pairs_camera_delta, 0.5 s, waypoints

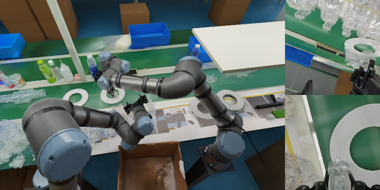R -216 -8 1127, 3 73 69, 6 -69 72, 30. L -55 27 962, -22 -38 90, -86 51 0, 87. Camera 960, 0 -63 -77

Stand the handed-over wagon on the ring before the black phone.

R: position x=-45 y=+15 z=+23 rotation rx=+7.2 ry=+3.6 rz=+5.6 grip=-30 | L: position x=+0 y=+0 z=+0 grip=+1
